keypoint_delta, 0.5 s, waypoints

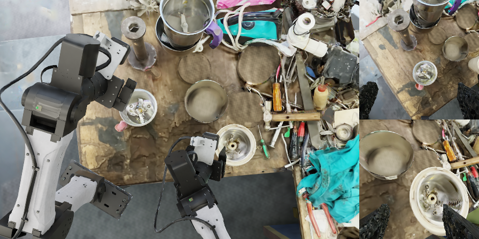R 99 1029 55, 38 68 62, 92 -28 -26, 63. L -141 784 200, 24 88 41, 87 -1 -49, 94. Camera 1188, 1 99 13, 100 -1 0

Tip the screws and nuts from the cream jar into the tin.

R498514502511498498500493503
